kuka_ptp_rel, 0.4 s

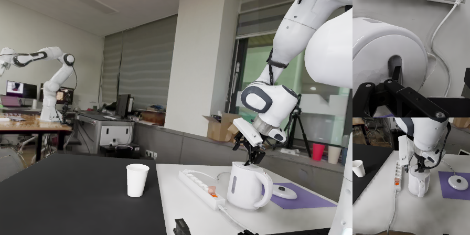R joints -45 27 33 -128 116 179 -55, 539 -149 180, 52 9 -85, 84 14 53, 88. Camera -154 377 364, 96 -29 -5, -28 -95 12

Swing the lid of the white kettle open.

PTP_REL {A1 -0.35, A2 -3.13, A3 -2.82, A4 -3.54, A5 7.09, A6 -8.25, A7 -7.95}
GRIP(88.4)
